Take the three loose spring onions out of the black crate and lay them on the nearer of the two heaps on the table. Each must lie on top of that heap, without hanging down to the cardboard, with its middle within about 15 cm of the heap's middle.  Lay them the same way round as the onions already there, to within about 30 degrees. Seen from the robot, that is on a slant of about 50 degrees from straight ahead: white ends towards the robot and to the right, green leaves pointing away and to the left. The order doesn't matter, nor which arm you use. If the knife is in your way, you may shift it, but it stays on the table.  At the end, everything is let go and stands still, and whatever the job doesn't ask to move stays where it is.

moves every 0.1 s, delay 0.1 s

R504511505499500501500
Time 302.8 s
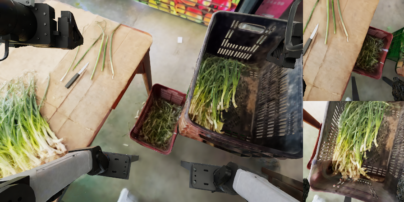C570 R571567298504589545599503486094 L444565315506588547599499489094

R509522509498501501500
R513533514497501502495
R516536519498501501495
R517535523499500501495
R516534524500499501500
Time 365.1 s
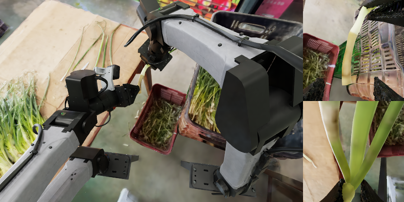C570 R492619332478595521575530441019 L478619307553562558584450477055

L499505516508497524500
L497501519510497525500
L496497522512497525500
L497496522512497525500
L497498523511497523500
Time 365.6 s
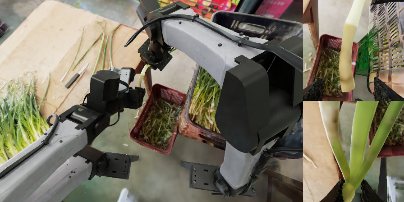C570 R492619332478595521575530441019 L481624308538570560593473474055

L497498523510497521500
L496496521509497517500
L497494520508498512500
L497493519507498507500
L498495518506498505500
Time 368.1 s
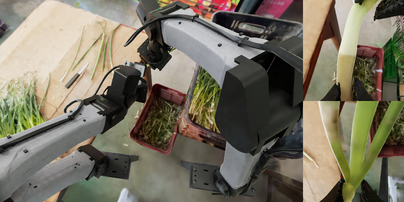C570 R492619332477595522575531442019 L482627317520570569596501472014

R502500500 L499501499499499500488
L498501499
L498501499
hold
L499501499
hold
hold
L498501499
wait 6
R501501499500500499540
R501501499500500499540
R501501500500500500537
R500500503501500500513 L503497502502502499490
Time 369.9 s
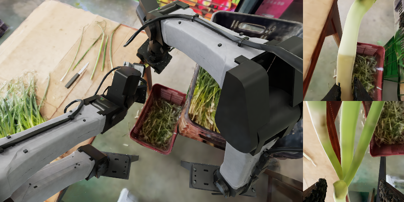C570 R492619331478595520575530441061 L481628317517572568597501475013

R499499504502500501506 L505496503503503499490
R498499503 L505496503503503499490
R499500503 L505496503503503499490
L504496502503503499490
R502487499 L504497502502503499490
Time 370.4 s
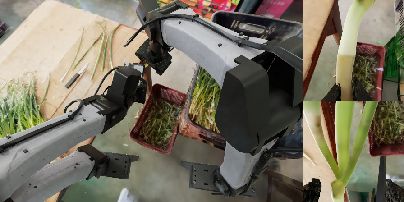C570 R492619331478596520575529441070 L481627317517571568597500475013

R505474496 L504498501
R512462492501499498500 L503500500
R517453489502497497500 L502501499
R519460489501497496500 L501501498
R529472487501494491500 L488502498499497500490
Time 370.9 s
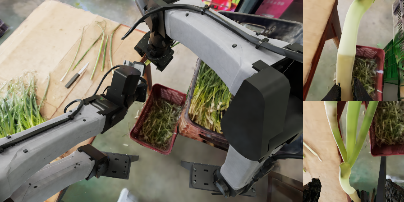C570 R493609330478595523576532443070 L481626318518570569596501474013

R537484486500491486500 L474503497499492500490
R543490484501488481500 L462503496498488500490
R547490484502486479500 L457505494497487500490
R548491483503484478500 L456507493496487500490
R550495482502484477500 L456511489494488501490
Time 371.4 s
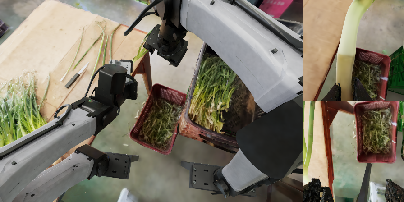C570 R505601327489596526586522453070 L470624320511567574599499487013

R549498483501485478500 L457513487493488501490
R546499485500486478500 L458513485492489501490
R533501489499490484500 L459513484492488501490
R521503492498493489500 L460513483492488500490
R513505494498496493500 L461514482492488500490
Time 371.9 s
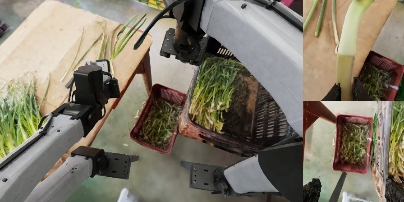C570 R518597323505595530594506468070 L451623319496567574600498507013

R510507494497498495500 L461514481492488499490
R509506494497499496500 L462514480492488499490
R508505495498499496500 L463513479492488499490
R507504495498500497500 L465513477492488498490
R505502496 L466513475492488498490
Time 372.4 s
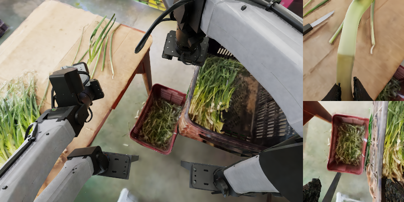C570 R520598322508595529595501470070 L433624316481568571596498528013

R503500498 L467513474492487497490
L468513473492487497490
L469513472493487496490
L469512472493487496490
L471511472494486496490
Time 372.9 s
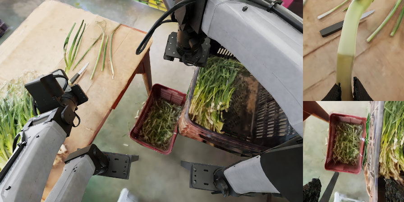C570 R521598321509596528595500470070 L416624309466570563587498549013

L472510473494486496490
L473509472494486496490
L472509472495486496490
L473509471495486495490
L474509471495486495490
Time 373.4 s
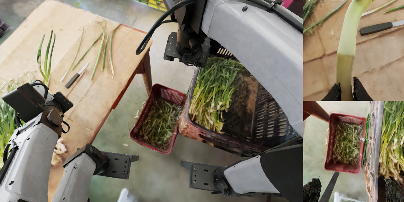C570 R521598321509596528595500470070 L401625298453571552574498568013

L475508471496486495490
L475507471496486495490
L474506471497486496490
L474504472497486496490
L473502473498486497490
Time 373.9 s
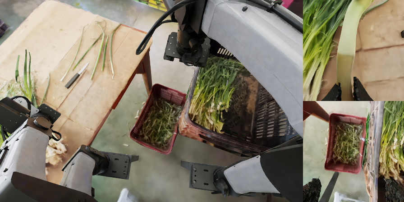C570 R521598321509596528595500470070 L389629285446575538556499583013

L472499475499486499490
L480498484500491499490
L481497486500492500490
L480496488500493501490
L479496487500492501490
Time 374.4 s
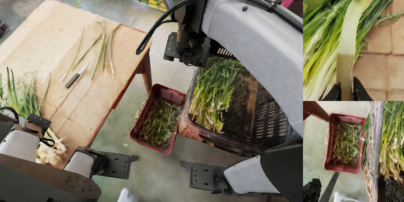C570 R521598321509596528595500470070 L382631274442577526541500591013

L482496490500494501490
L484495492500495501490
L485495493500495501490
L486496494500496501490
L487496495500496500490
